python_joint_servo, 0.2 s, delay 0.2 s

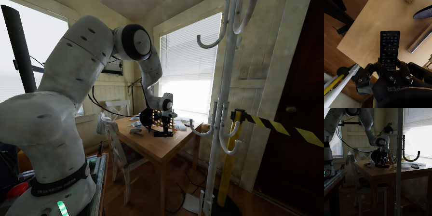R joints 9 31 17 -117 -12 143 57, 515 268 49, -6 1 -100, 36 93 -1, 55. Camera 176 -372 439, 42 88 -22, 90 -43 2
arm.servo_j([0.161, 0.542, 0.301, -2.046, -0.216, 2.503, 0.990])
arm.gripper.move(0.055)

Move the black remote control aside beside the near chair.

arm.servo_j([0.193, 0.468, 0.289, -2.189, -0.182, 2.591, 1.150])
arm.gripper.move(0.015)
